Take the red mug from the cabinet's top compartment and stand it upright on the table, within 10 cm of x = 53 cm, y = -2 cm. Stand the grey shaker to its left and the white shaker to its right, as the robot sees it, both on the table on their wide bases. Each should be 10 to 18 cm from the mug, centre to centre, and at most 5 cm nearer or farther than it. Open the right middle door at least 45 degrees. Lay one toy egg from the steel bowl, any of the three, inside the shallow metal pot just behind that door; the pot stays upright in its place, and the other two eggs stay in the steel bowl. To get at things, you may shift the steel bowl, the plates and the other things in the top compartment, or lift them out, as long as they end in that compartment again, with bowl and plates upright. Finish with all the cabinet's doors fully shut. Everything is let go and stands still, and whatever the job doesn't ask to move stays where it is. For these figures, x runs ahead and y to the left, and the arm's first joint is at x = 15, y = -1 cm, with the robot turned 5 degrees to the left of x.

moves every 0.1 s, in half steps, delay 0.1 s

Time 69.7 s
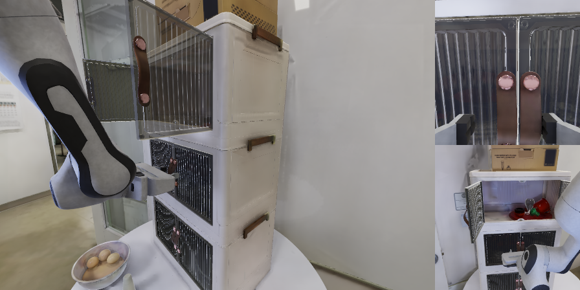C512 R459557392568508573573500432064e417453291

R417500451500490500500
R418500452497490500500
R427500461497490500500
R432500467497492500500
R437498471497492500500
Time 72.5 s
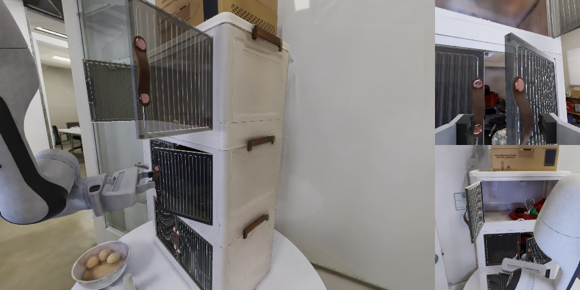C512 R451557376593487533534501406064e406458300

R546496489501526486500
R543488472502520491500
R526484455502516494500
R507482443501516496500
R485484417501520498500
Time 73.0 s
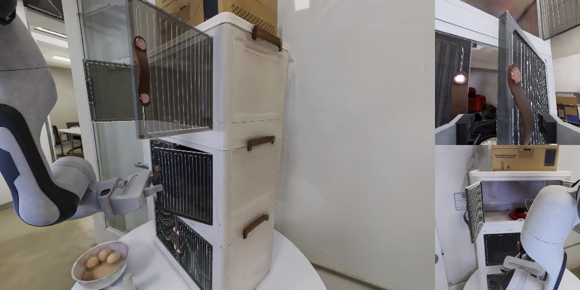C512 R458559375596480521522500402064e403463309

R470484393501524498500
R459480370501528498500
R454476360500530500500
R464474349502532501500
R476472348502532501500
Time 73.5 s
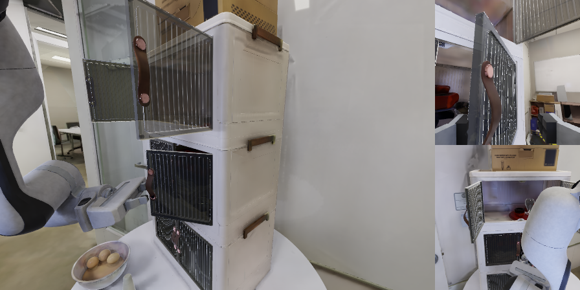C512 R454560359598481505505499400064e402462307

R494472346502534501500
R507472346502536501500
R523472351503536502500
R534474353502536504500
R542474369502534504500
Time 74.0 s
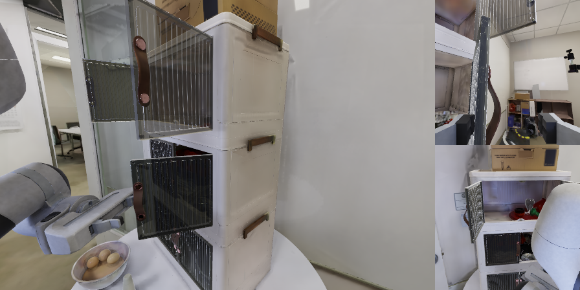C512 R453560335597482484483499401064e403459301

R546476380502534504500
R532478412503524502500
R518482439503516502500
R504484461503508502500
R498486469503506502500
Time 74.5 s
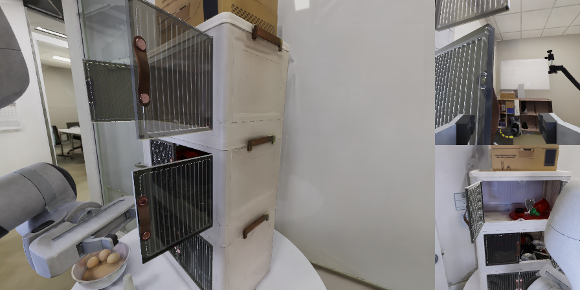C512 R460558322594483470470499405064e408456297

R496488472503506502500
R497488470
R498488476
R499488482
R499492492
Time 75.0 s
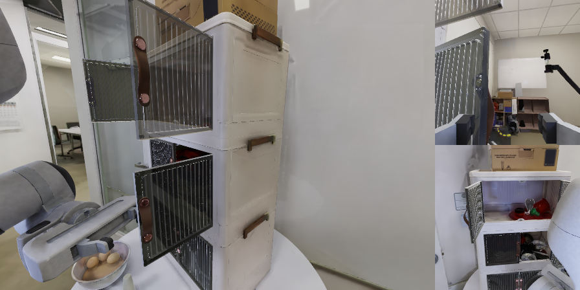C512 R459558319593485467467500406064e408455294

R497494498
R496498502
R496500505
R498502506
R499502504
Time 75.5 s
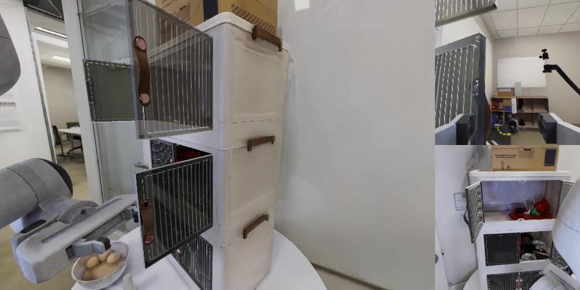C512 R459556318593486467467501406064e409454292

R500502503
R500502503
R500504503
R500504503
R500504503
R500504503
R500502503
R499502504
R501500506
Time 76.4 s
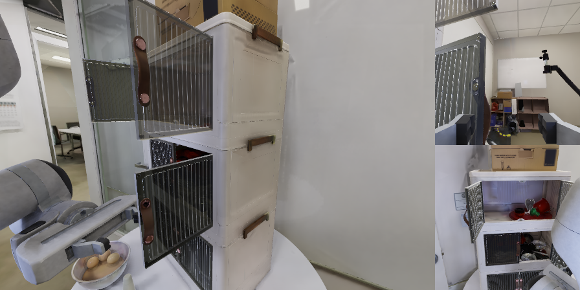C512 R459557317593485468467500406064e409454292

R501500506
R499500504
hold
hold
hold
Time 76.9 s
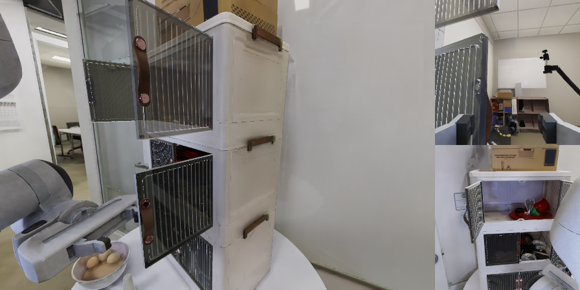C512 R459557318593485468467500406064e409454293

hold
R487504508507506500500
R474508518517512500500
R448520541536524502500
R428530561552532504500
R419552579563540502500
R420570592568544503500
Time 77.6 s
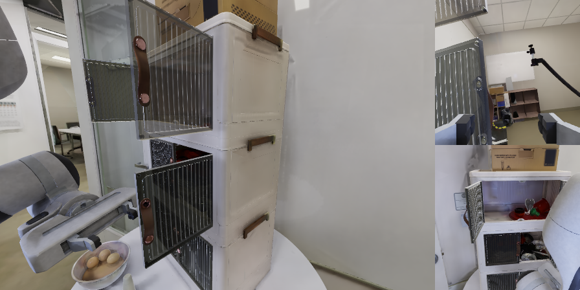C512 R452558322588494453454515412064e407456296

R425582599570548502500
R432590599570550499500
R440592598570552499500
R446590597572554501500
R449588596572554501495
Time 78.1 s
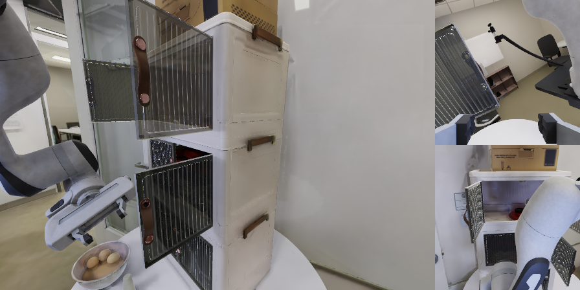C512 R435573338570522432431545444064e403462307

R450584595573554502495
R450582592572554501500
R449580589572554501500
R449582589572554501495
R451584590572556501495
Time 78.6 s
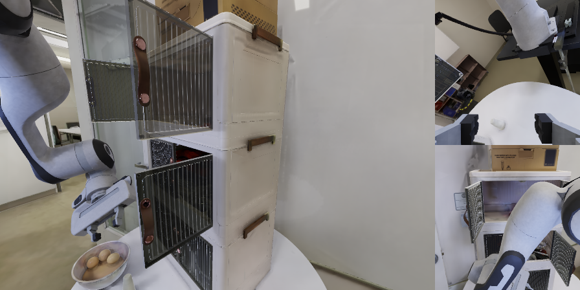C512 R423589355545556430418557494057e402468315

R451586590570556502493
R452588592569556504500
R451590593566558504500
R450594592566558504500
R448596591566558504500
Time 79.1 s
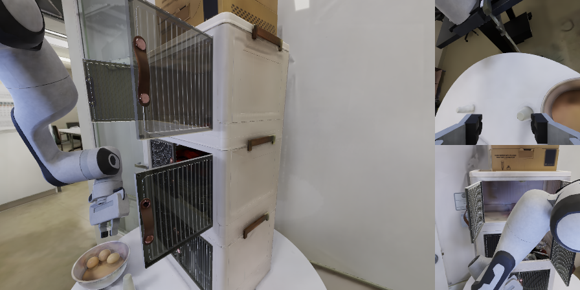C512 R412606372521585451424546546049e402472320

R446598590567558507500e510544544
R446596587566558509500e506552549
R447594585564556510500
R454582576556550509500
R462570569548544508500
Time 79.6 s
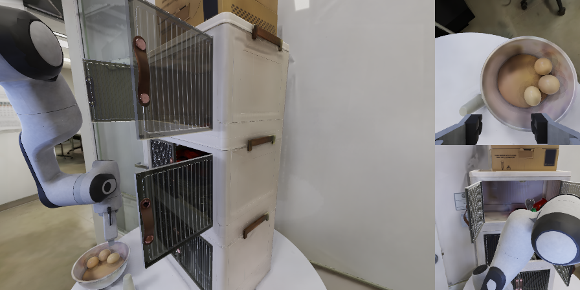C512 R402626389506599486446515583049e400481328

R473542550532530507500
R485518537521518505500
R494498525512510504500
R497484520508508503500
R497480518508506503500
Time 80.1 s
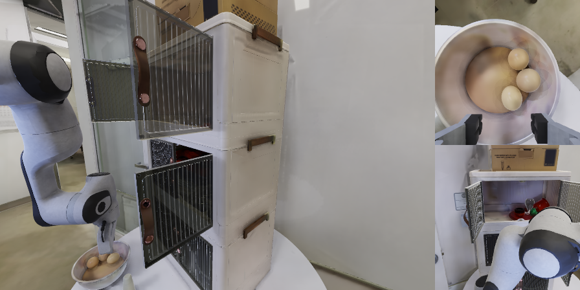C512 R398635395503600501458501591049e398490333

R497482515508506503500
R498484509505504504500
R500486503
R500490500
R500492497
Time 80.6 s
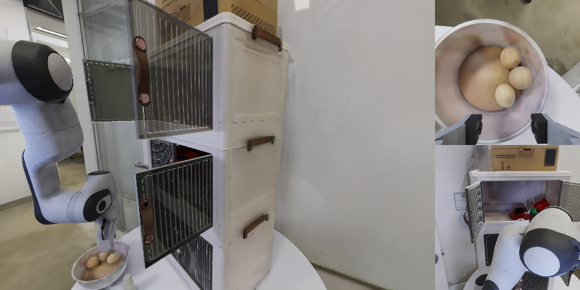C512 R398634397502600504460498592049e399490333

R499496494
R499498492
R500500490
R502500491
R502500494
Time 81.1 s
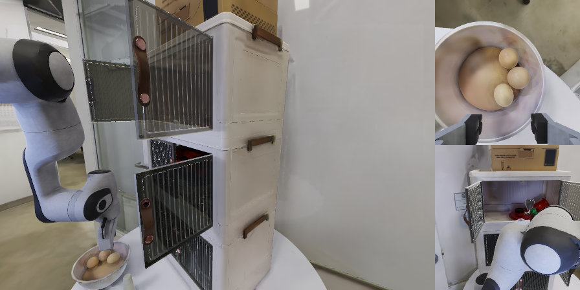C512 R397633397502600504461497592049e399489333

hold
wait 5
R498520499
R497540498
R495564496
R494580498
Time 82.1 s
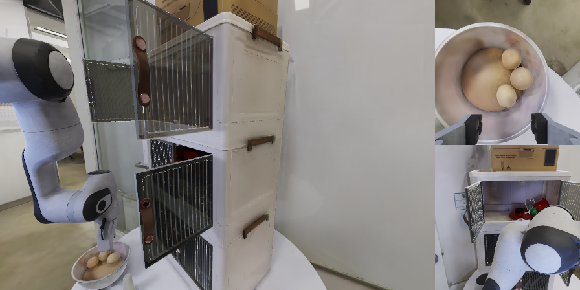C512 R397634396502600503460498592049e399489333

R495576504
R496574512
R497566520
R497560525
R497550525
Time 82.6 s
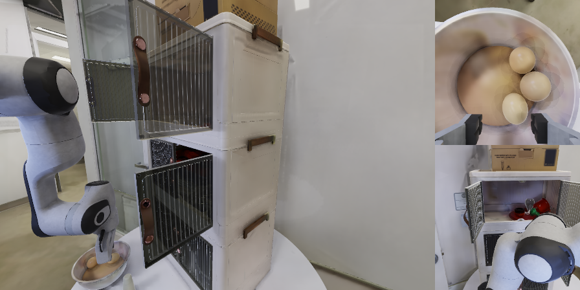C512 R397643393503600502459499591049e398496337

R498546523
R499542522
R497540520
R497540520
R497542520
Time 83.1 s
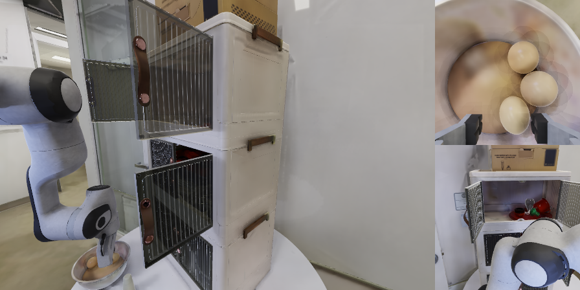C512 R397647394503600502459499591049e398500338

R499542519
R499538519
R499532519
R499528519
R497524518
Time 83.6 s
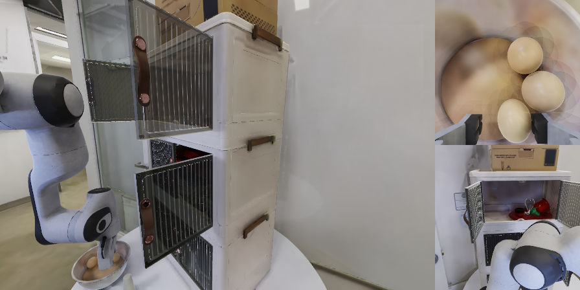C512 R397649394503600502459499591049e398502339

R497522518
R498522516
R500518510
R501512506
R499504502
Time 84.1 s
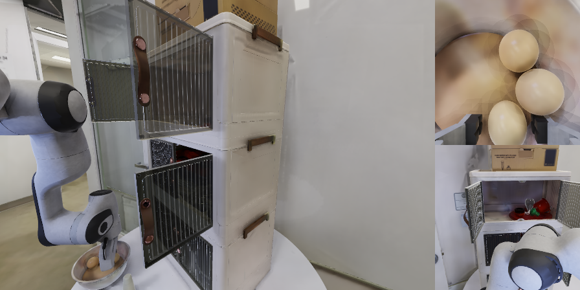C512 R397652396502600503460498592049e399505340

hold
R498492499
R498492499
R500492497
R500492497
R500492497
R500492497
R500492497
R500494497
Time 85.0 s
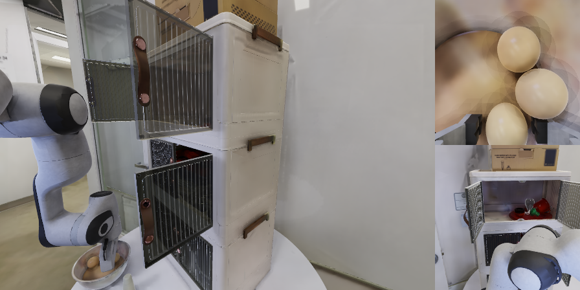C512 R397653397502600504460497592049e399506341

R501494496
R501496496
R502498494
R500498493
R500498493
R502500494
hold
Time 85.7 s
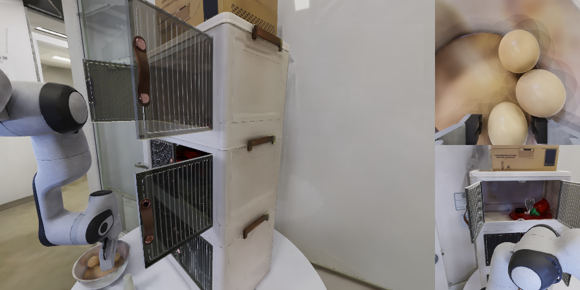C512 R397652397502600504460497592049e399506341

hold
hold
hold
R499500502500500500470
R499500502500500500470
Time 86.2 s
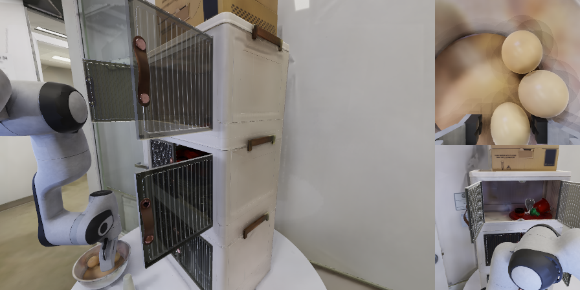C512 R397652396502600504460497592042e399505341

R499500502500500500485
R499500502500500500485
R499500502500500500485
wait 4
R500478500
R502456501
R507418498503504500490
R513386489503508500490
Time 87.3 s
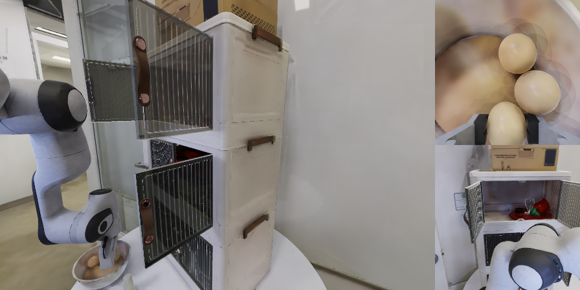C512 R396650397501600504460497592035e399503339

R540370472508532499490
R563362455513552499490
R584366440519570501490
R594374433524580501490
R598380428529584501490
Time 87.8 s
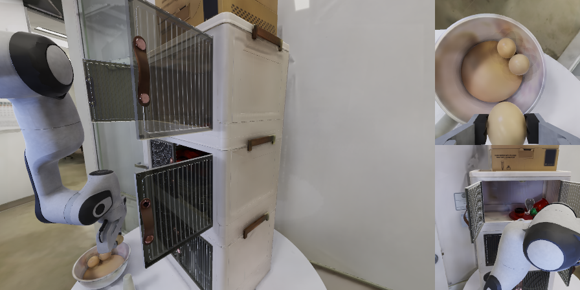C512 R405628395502599511483489598035e401485331

R597384430532586501490
R595384431536584502490
R593382434539582501490
R596382437543580502490
R601384440545578503490
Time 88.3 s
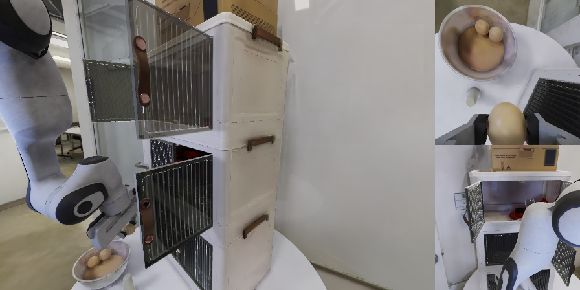C512 R424608384513595528533469589035e406470318

R600394449541572508490
R596402457537566510490
R581418471532554511490e540458435
R565430479527544510490
R558438486524540511490
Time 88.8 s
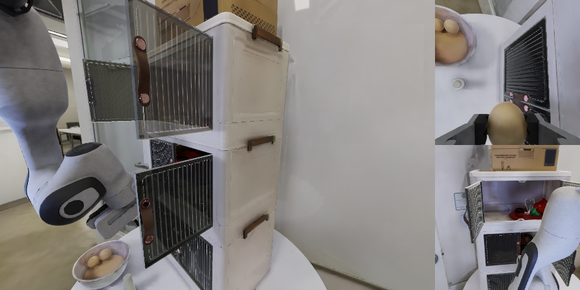C512 R442591375525588541566454560035e413460306

R558440486524538511490
R579426484529548514490
R601412480535556516490
R605408478535556516490
R600410479533552517490
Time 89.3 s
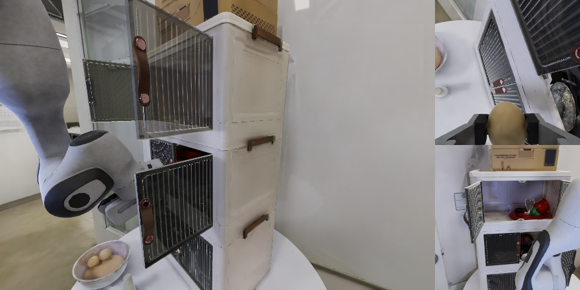C512 R456579372532583545582452531035e418456297

R563436485523536512490
R530462493516520509490
R506484499508510506490
R497496500505506504490
R498500503503504502490
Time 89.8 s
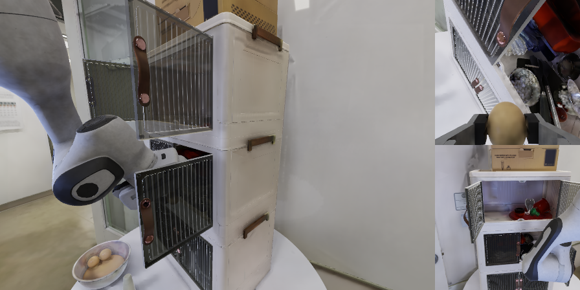C512 R466570370536580548588454512035e421452288

R498498503503504502490
R499498504
R499498504
R500498503
R503498502
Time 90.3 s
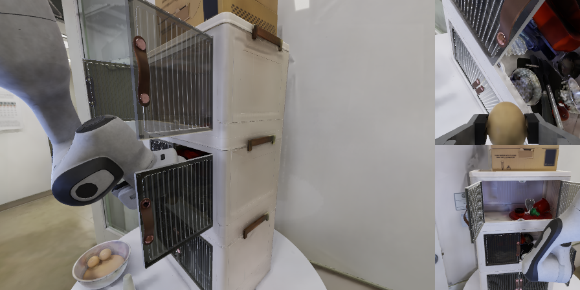C512 R466570370536580548589455509035e421452288

R503498502
R504498501
R503498502
R503498502
hold
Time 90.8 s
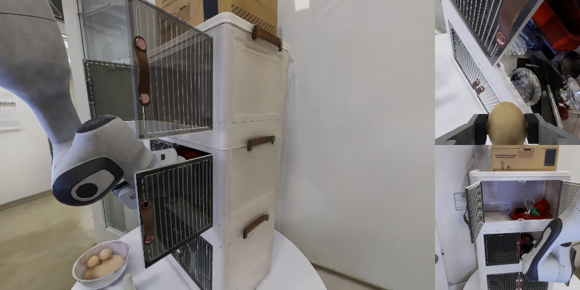C512 R466570370536580548589455509035e421452288

hold
hold
hold
R514504515505510504490
R529510531508518506490
R546516546511526508490
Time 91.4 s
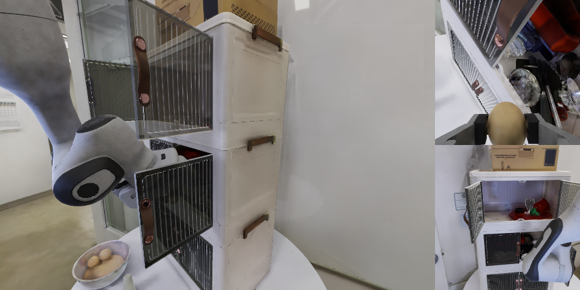C512 R466569370536579549589455507035e421453288

R559524558510530507490
R561530562508530506490
R558534563508528506490
R554538558505524506490
R552538554504522505490
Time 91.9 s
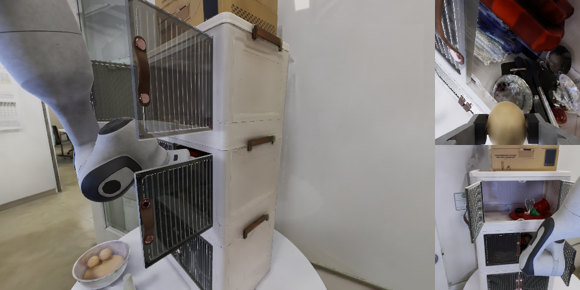C512 R474570378539578549591461489035e423455296

R549538548498512503490
R544540545495506504490
R532534534493502502490
R530534527490496503490
R525534521486492502490
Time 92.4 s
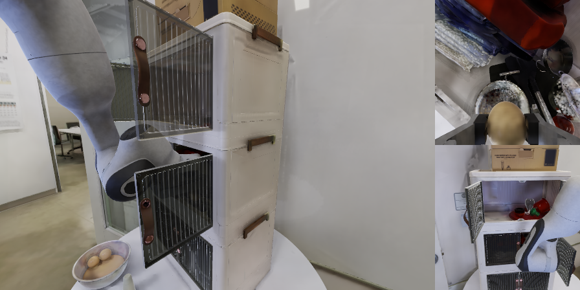C512 R481575384541578547591463483035e425460304

R523532519486488502490
R521526515487490501490
R522524514488488499490
R521524513486488499490
R521526513486486499490
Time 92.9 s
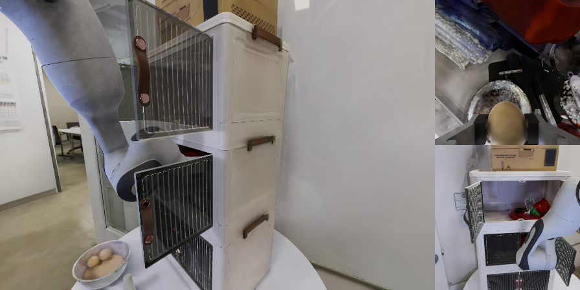C512 R484578386538581544592463488035e427461306

R521526515484486498490
R519524514487488498490
R516520512490490497490
R513516509492492497490
R511514508494492498490
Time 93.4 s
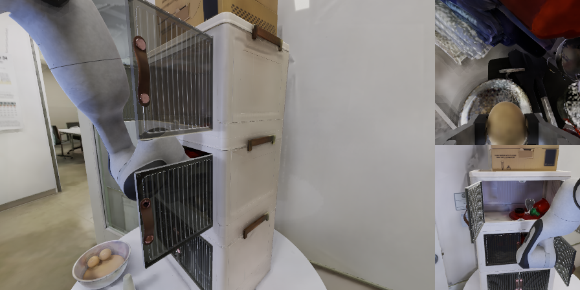C512 R485580387536583542593463494035e428462308

R511512508494494498490
R511510508494494498490
R507510508496496499490
R505508506
R503506502
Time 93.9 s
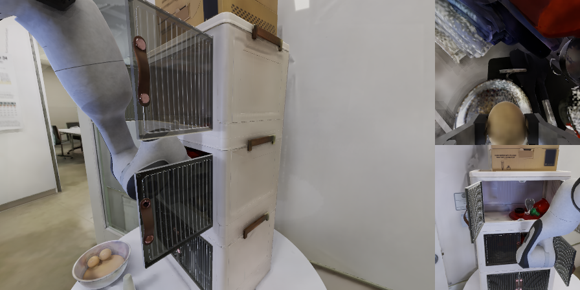C512 R486581388535584542593462497035e428463309

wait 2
R500496497
R500496497
R500496497
R500496497
R500496497
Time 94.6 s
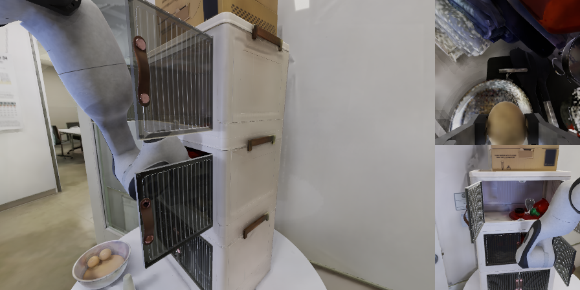C512 R487582388535584541593462498035e428464310

R498496499
R498496499
R498496499
R498496499
R498496499
R498496499
R498496499
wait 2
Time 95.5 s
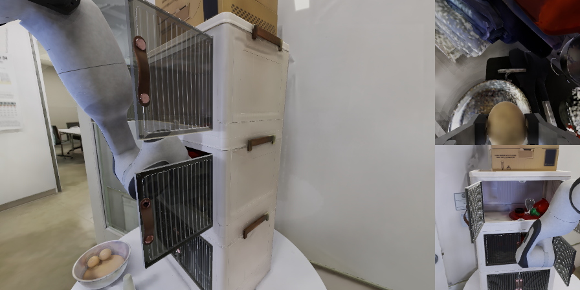C512 R487582388536584541593462497035e428463310

hold
R497502498499500502514
R497502498500500500508
R497500498500500500507
hold
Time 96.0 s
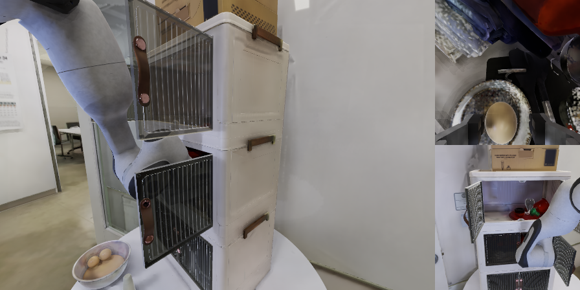C512 R487582388535584541593463497044e428463309

hold
hold
hold
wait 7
R494492498506506499500
R486484495510512500500
